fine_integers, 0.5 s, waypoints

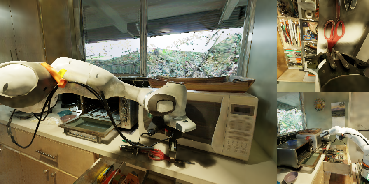R 639 -437 13, 0 1 -100, 98 19 0, 20. Camera 125 -546 410, 86 48 -17, 48 -88 0
63916,-43720,1321,-19990,-24206,-84,2005

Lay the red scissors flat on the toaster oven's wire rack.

63620,-41713,15951,-20069,-24126,-15,1
